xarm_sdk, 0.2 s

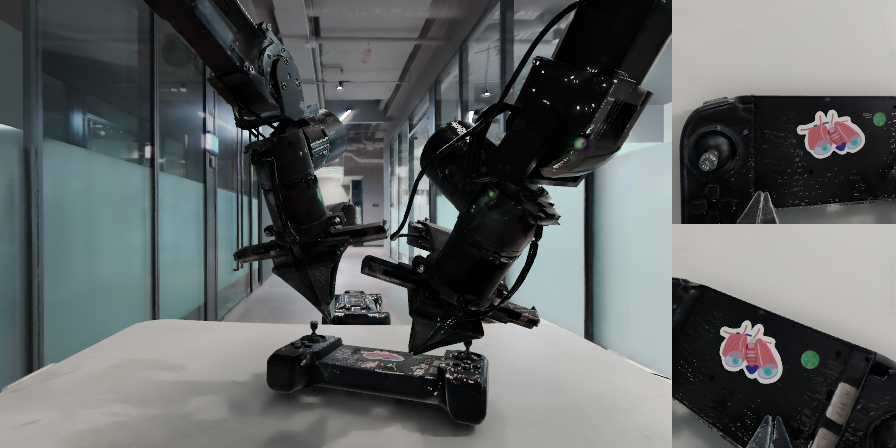R 402 -68 53, 54 32 -78, 9 -94 -32, 0. L 439 22 83, 25 -27 -93, -34 -92 18, 0. Camera -23 7 182, 100 1 -2, 1 -100 0
right.set_servo_cartesian([402.1, -67.6, 53.1, -157.8, -32.5, -6.8])
right.set_gripper_position(0)
left.set_servo_cartesian([439.2, 22.0, 82.7, 169.3, -18.8, -16.7])
left.set_gripper_position(0)

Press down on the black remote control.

right.set_servo_cartesian([398.7, -82.0, 81.8, -164.5, -31.9, -3.7])
left.set_servo_cartesian([435.8, 11.3, 66.8, 170.0, -18.7, -15.6])
